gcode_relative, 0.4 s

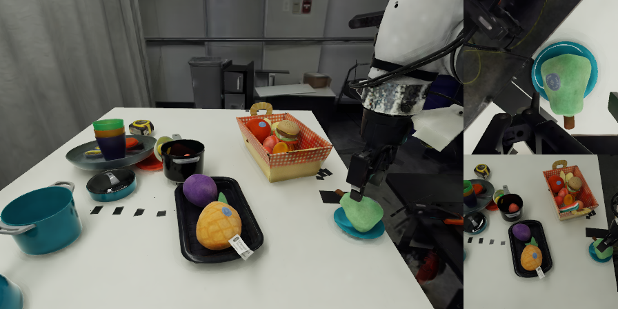R 334 -98 89, -1 0 -100, 72 69 -1, 74. Camera 566 340 399, 7 -87 -48, -100 -8 0

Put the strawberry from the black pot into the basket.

G91 G1 X51.1 Y-20.9 Z22.0 A-0.1 B0.0 C-0.2 S49.7
